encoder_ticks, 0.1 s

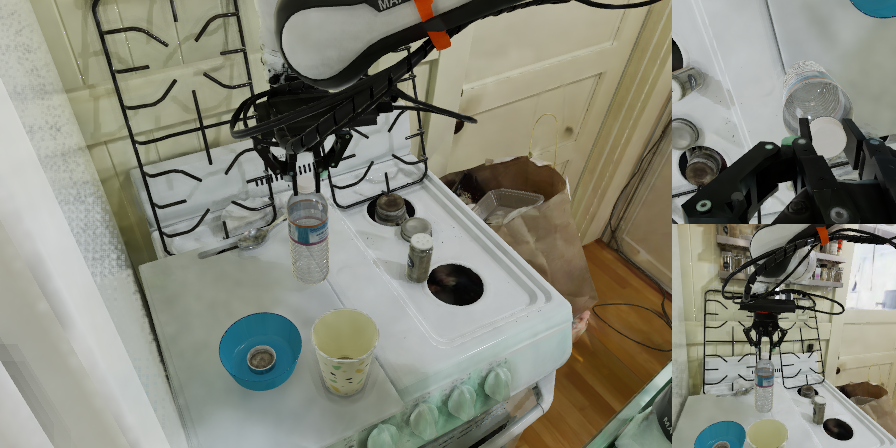R joints -9 8 34 -111 -5 117 52, 535 235 227, 0 -1 -100, 43 90 -1, 27. Camera 31 548 681, 60 -44 -67, -59 -81 0
1950,2135,2431,787,1995,3376,2634,27

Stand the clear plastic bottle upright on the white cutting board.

1961,2155,2445,808,1985,3374,2596,0
